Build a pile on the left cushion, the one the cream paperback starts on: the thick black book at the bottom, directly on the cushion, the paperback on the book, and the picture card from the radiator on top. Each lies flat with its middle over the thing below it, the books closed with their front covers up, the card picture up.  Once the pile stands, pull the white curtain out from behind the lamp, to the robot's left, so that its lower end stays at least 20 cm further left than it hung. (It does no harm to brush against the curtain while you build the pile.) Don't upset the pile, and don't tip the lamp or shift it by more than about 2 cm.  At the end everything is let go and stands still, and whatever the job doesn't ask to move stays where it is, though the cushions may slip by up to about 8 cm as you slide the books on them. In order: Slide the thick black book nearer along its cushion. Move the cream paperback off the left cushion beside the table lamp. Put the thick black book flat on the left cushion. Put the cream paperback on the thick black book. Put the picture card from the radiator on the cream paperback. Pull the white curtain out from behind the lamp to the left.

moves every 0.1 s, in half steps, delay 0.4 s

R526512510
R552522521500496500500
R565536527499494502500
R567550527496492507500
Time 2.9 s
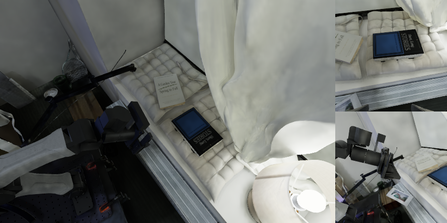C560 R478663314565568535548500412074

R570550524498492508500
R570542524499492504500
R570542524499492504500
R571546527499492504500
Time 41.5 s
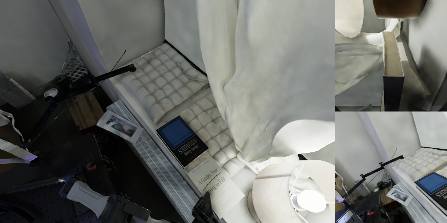C560 R540704267566499575501600500061

R497502501
hold
hold
hold
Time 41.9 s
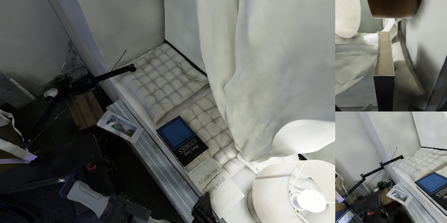C560 R540706267566500575500600501061

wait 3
R478500478502500501513
R458500455502500501513
R461498458502500501507
R457490444
R451482443
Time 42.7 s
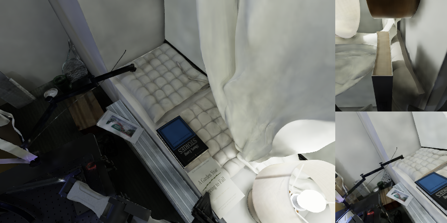C560 R540707267566500576499600501064

R461480458
R477472474
R492466491497498495500
R478462522497498495500
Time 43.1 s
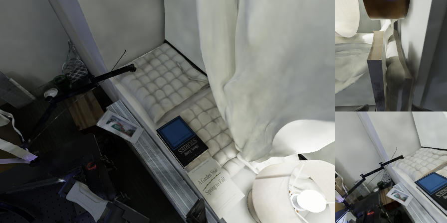C560 R534710260566500575498600502074

R461458544496500492500
R457452549494500492500
R459446556495502490500
R462444561493502487500
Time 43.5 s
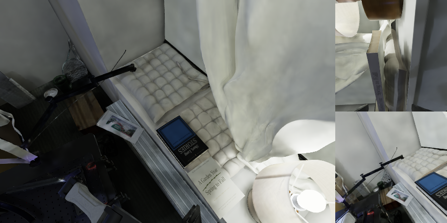C560 R530711256566500575496600503074

R465450558495504490500
R467456559496506492500
R466458561496508492500
R472458556496508492500
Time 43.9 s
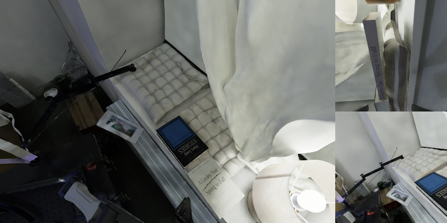C560 R519710264565501576495600503074

R477460560494508492500
R478464564494508492500
R483466562492508491500
R484470564492508491500
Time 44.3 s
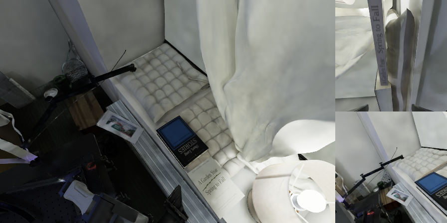C560 R510707275565501576495600503074

R486472563490510491500
R489474562490510491500
R500474540493510489500
R506472529493510489500
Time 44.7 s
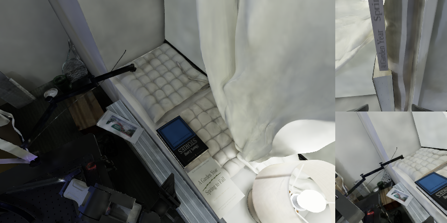C560 R504706287565503576492600502074

R505474525495510490500
R501472530495508490500
R500474527495508490500
R504472520495508490500
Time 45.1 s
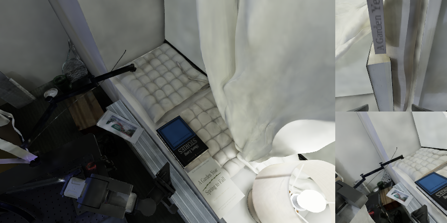C560 R500706297565506576491600500074

R506472514495506488500
R506472514497506489500
R504474514497506491500
R503474516497506491500
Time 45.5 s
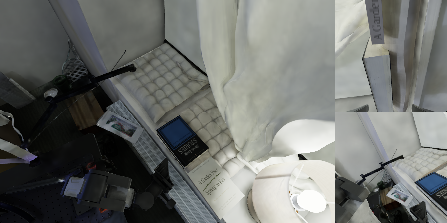C560 R498706302566508575490599498074

R507472513497506491500
R508472507497504489500
R510472503497504489500
R508472501499504489500
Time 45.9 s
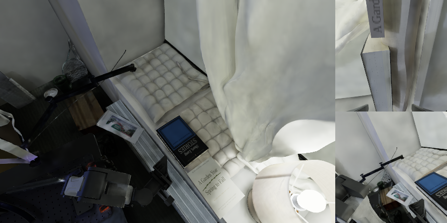C560 R497706304567509574490599497074

R508472501499504489500
R508474501499504491500
R508476501499504491500
R506478502499502491500
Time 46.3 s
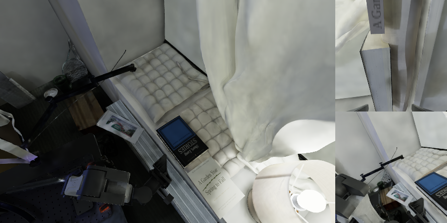C560 R497706306567509574490599497074

R504486501
R502494501
hold
hold
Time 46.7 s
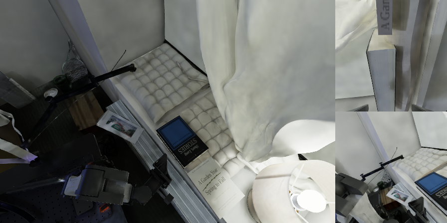C560 R498704306568507573493600496074

hold
R514496515
R525496527503500499500
R532494531503500497500
R533496517
R531502510504504501500
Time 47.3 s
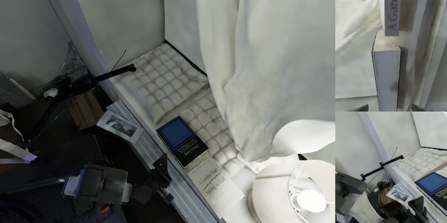C560 R498703306569507572495600496074

R529508509504504501500
R527510513
R525514512505502504500
R522518511505502506500
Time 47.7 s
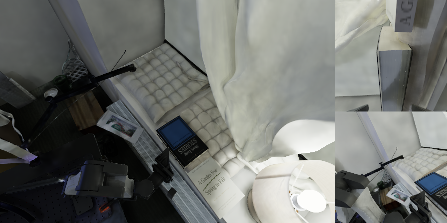C560 R501701311568504573498600496074

R522520511504502508500
R522518511504502508500
R521518507504502508500
R516522503504502508500
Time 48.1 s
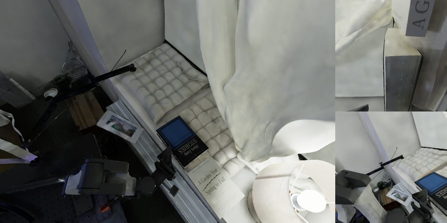C560 R503700313568502573501600497074

R513524500502500507500
R511524499502500507500
R511522499502500507500
R509522499502500507460
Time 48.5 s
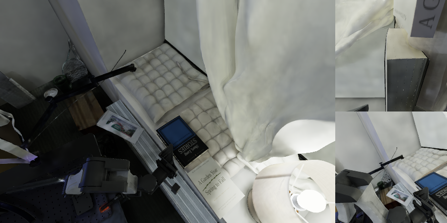C560 R505699315569501573501600498074

R506518500502500507460
R504510499501500504460
R504498499502500501460
R504498499500500500460
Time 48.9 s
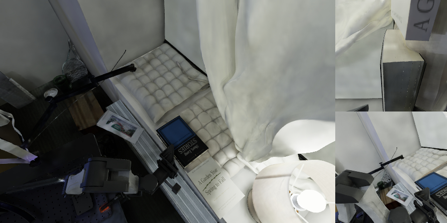C560 R506700315569501573500600498067

R503498499500500500460
hold
hold
hold
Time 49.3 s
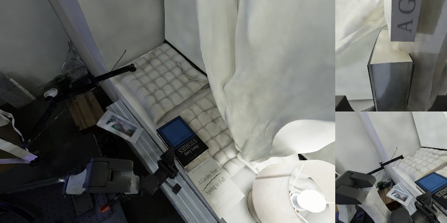C560 R506702315569502572498600498043

hold
R503470499
R503440497503500499490
R501412496
R501390496504500493490
R486390519506500487490
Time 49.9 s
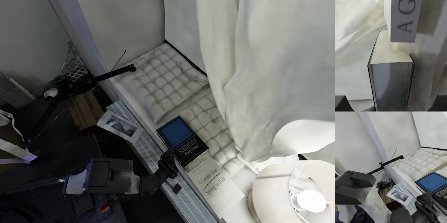C560 R506702315569503573498600498043

R471394539504502480490
R456412560504502480490
R444430577504498482490
R448442572504498482490
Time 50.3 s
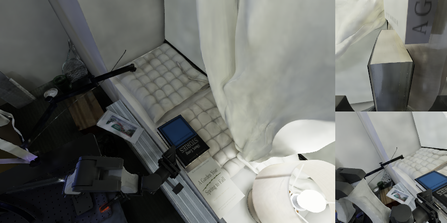C560 R507699315568509573490599498043

R452442565504502480490
R458434560507506477490
R464426556508506475490
R462424559509506478490
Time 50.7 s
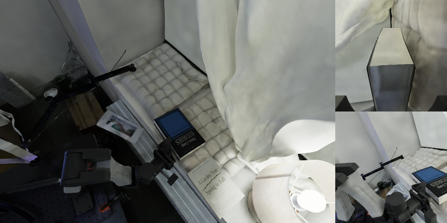C560 R501694325568510572489599497042

R460426561509506478490
R463426557509506478490
R462424559512506476490
R462424559514508477490
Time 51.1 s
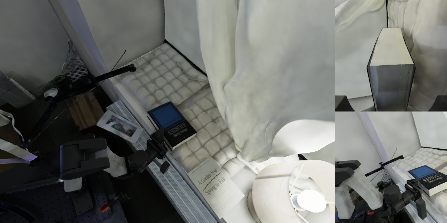C560 R493696336568512572488599494042

R464424556513508479490
R461426557513506479490
R460428559515508480490
R464428556514508481490
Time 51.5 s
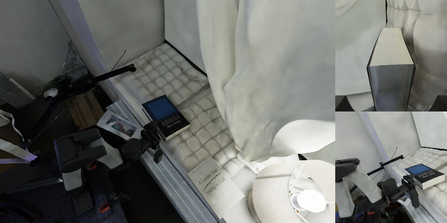C560 R486696348568513572489599492042

R462430559514506481490
R466430561516506482490
R468432561516504482490
R481432548516502484490
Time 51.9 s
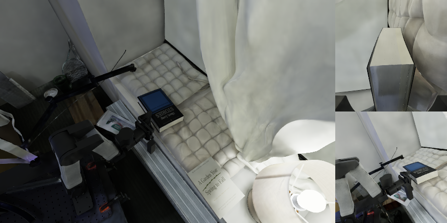C560 R478696358569513571491599491042

R491434541516504484490
R499434535517506485490
R501436536517508485490
R497436537517504486490
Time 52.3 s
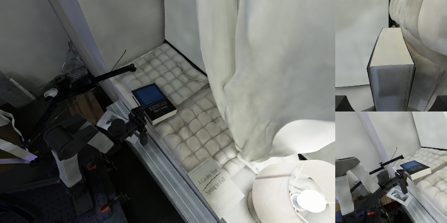C560 R470696368569512571493599490042

R496436532517504486490
R497436529517502486490
R498436527517502486490
R498436527517502486490
